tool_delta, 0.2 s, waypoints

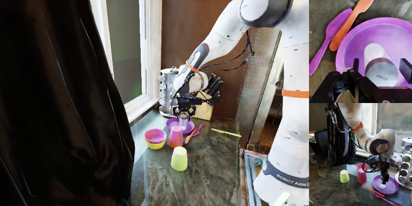R 183 468 827, 2 100 -1, -100 2 0, 67. Camera 534, 0 39 92, 100 0 0

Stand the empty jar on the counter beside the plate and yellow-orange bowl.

R498500497499499497458
